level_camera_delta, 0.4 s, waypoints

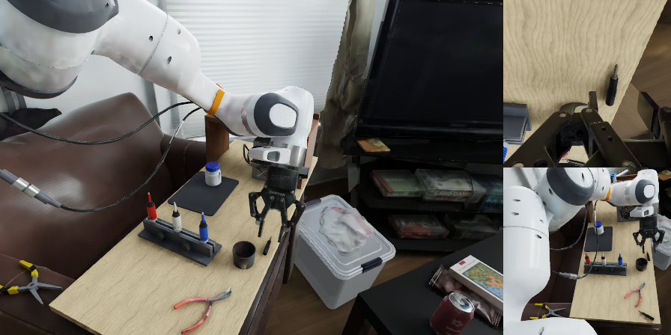R 65 488 496, -15 87 -48, 95 1 -30, 45. Camera 744, 2 52 85, 100 -4 0

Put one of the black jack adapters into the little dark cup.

R498516497502500498499
